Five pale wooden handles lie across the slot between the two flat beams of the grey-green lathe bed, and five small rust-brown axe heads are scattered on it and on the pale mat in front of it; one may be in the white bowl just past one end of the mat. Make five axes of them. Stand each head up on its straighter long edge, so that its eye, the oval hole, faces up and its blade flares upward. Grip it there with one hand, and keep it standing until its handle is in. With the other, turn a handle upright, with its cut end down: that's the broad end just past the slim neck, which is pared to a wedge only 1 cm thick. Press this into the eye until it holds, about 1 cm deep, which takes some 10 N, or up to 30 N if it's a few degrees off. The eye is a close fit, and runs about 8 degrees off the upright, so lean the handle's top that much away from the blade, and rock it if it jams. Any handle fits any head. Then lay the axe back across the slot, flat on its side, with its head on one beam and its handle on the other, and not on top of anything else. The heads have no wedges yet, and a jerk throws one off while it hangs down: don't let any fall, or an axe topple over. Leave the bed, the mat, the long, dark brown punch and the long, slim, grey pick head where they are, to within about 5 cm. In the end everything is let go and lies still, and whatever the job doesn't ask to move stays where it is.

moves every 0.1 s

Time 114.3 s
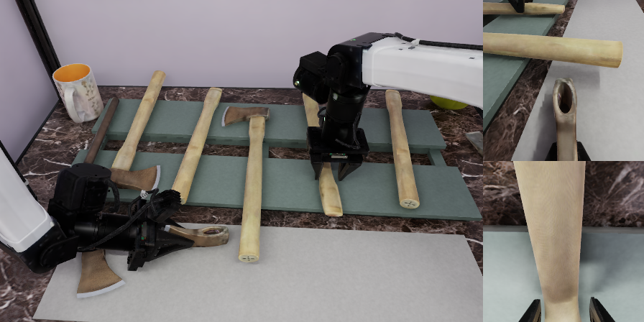C545 R545632367497600499600503494043 L482635335590540515515504401013

R496508496496500500500 L499503497
R498506496 L499503498
R498502498 L499503498
L499503498
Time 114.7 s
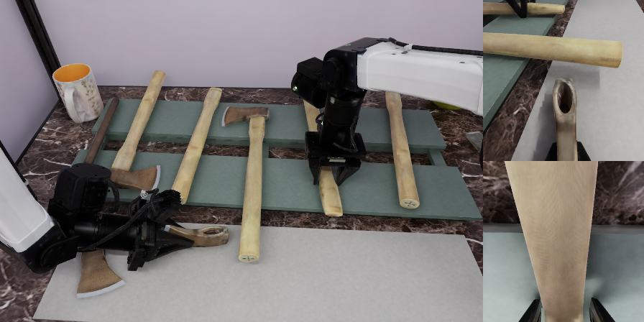C545 R544634366497600496600502494043 L482635335590540515515504401013

R499498500 L499503497
L499503497
L499503498
L499503498
R499499500500500500460 L499503497
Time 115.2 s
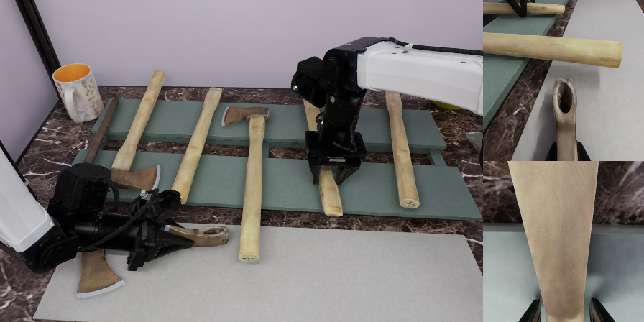C545 R544634366497600496600503494037 L482635335590540515515504401013

R500499501500500500460 L499503497
R500499501500500500469 L499503498
R500499501500500500469 L499503498
R499500500501500500470 L499503497
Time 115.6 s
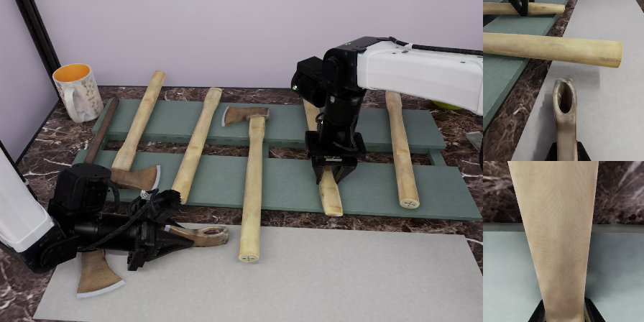C545 R544634366497600496600503494031 L482635335590540515515504401013

R502487498500500499490 L499503497
R505474496500500498490 L499503498
R505459501503501499490 L499503498
R501449507507501500490 L499503498
R485454511513499503490 L499503498
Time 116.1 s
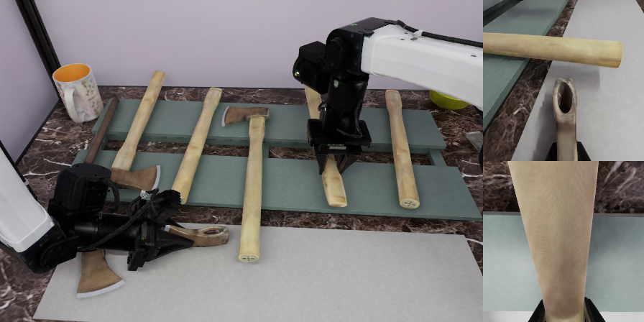C545 R544625366497600496600503494031 L482635335590540515515504401013

R471462513518498504490 L499503498
R449477506525494504490 L499503497
R430482500530490505490 L499503497
R428471500537490506490 L499503498
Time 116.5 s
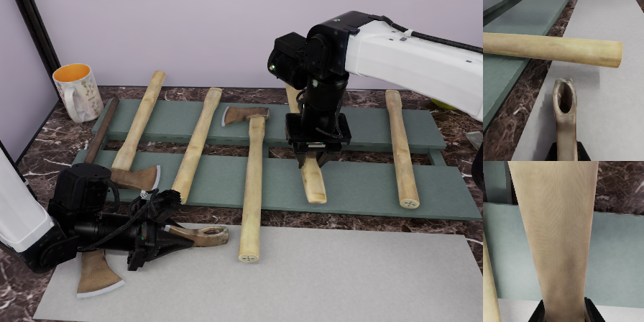C545 R531622364496599510600503504031 L482635335590540515515504401013

R436455502541492508490 L499503498
R453434511544497511490 L499503497
R463416521548502515490 L499503498
R467409526550505518490 L499503498
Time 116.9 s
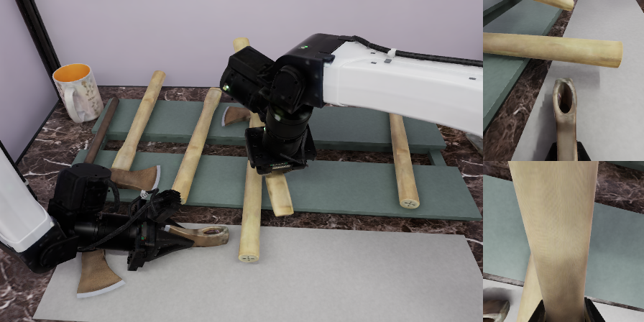C545 R516615359491593537599503517031 L482635335590540515515504401013

R466412524550507520490 L499503497
R463422516548507520490 L499503498
R460430509547507521490 L499503498
R464436503546508521490 L499503498
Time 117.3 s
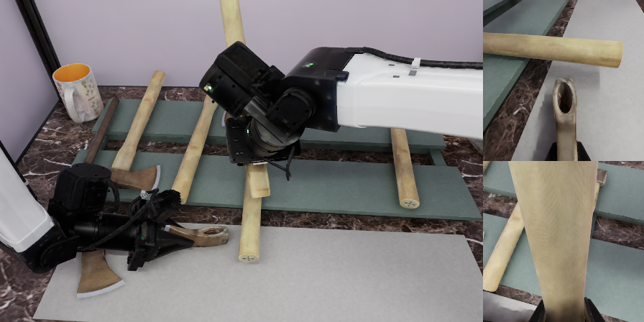C545 R506604359483573566598505520031 L482635335590540515515504401013

R470436501546509522490 L499503497
R479435498546511522490 L499503497
R486433495545512523490 L499503497
R493435491542513523490 L499503498
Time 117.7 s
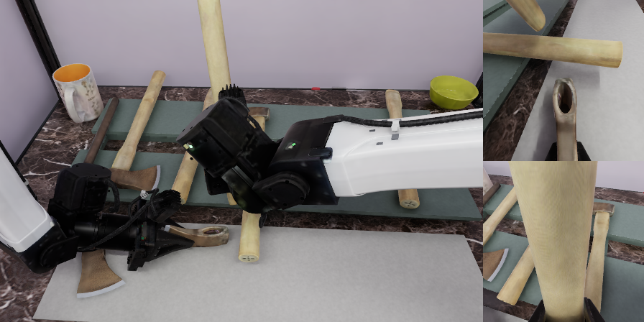C545 R498603355479548585597503522031 L482635335590540515515504401013

R498437486539513523490 L499503498
R501442482535513522490 L499503498
R503447477531513522490 L499503497
R503457472526512522490 L499503497
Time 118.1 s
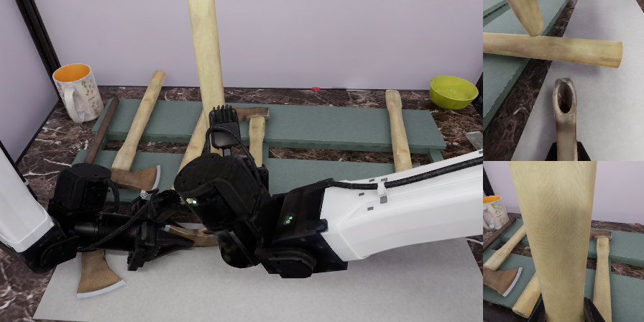C545 R494598348478521595598504521031 L482635335590540515515504401013

R504471468522511520490 L499503497
R504492473516509516490 L499503497
R505508478510507511490 L499503498
R507513488506506508490 L499503498
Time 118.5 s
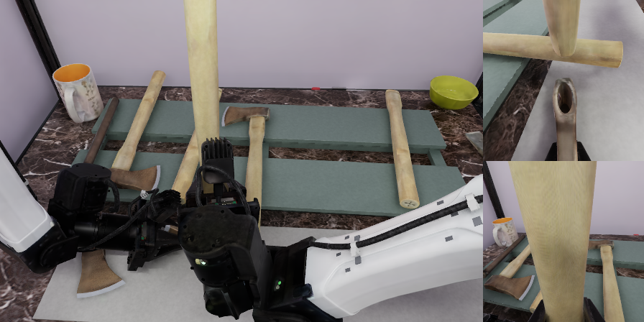C545 R491599339480506598598507520031 L482635335590540515515504401013

R508512494504505507490 L499503497
R508511497503505506490 L499503497
R507514497502504505490 L499503498
R507509497501503504490 L499503497
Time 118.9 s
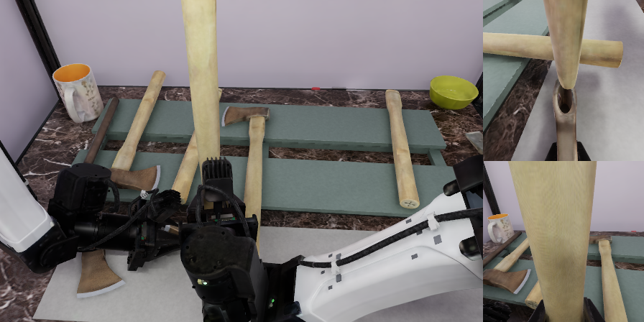C545 R491606339482504598598506518031 L482635335590540515515504401013

R507502496501502505490 L499503497
R507495497501502506490 L499503498
R507492497501502507490 L499503498
R506492497502502507490 L499503498
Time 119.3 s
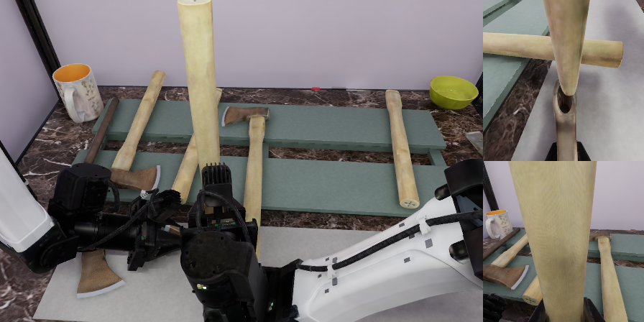C545 R491607339482505598598505518031 L482635335590540515515504401013

R506492497502502507490 L499503497
R506491497501502507490 L499503498
R504492498501502505490 L499503498
R502493499501501504490 L499503497
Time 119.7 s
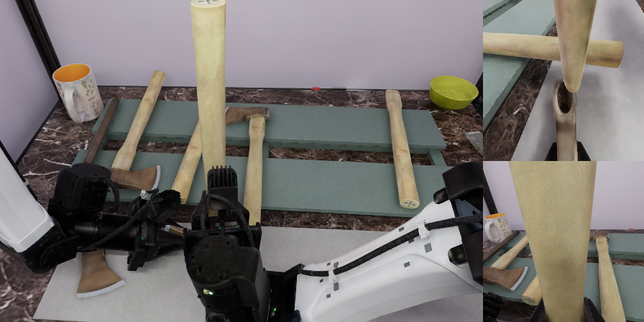C545 R493607338483503599598508516031 L482635335590540515515504401013

R501493500501501503490 L499503498
R500494500 L499503498
R500497500 L499503498
L499503498
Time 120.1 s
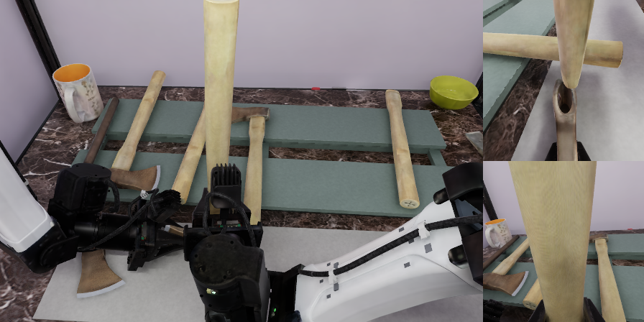C545 R493606338485502599598511515031 L482635335590540515515504401013

L499503498
L499503497
L499503498
L499503498
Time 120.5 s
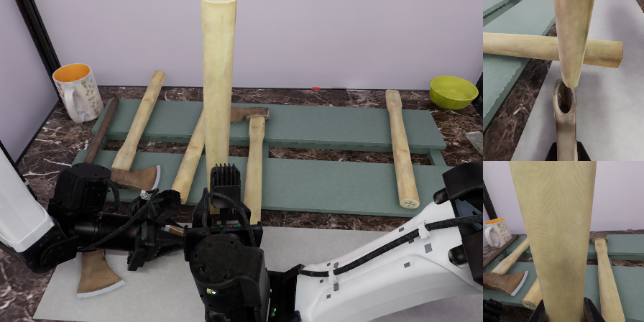C545 R493606338485502599598511515031 L482635335590540515515504401013

L499503497
L499503497
L499503497
L499503498
L499503498
R499504501499502503490 L499503498
R499510502499505506490 L499503498
R499509502499504506490 L499503498
R498508502499504505490 L499503497
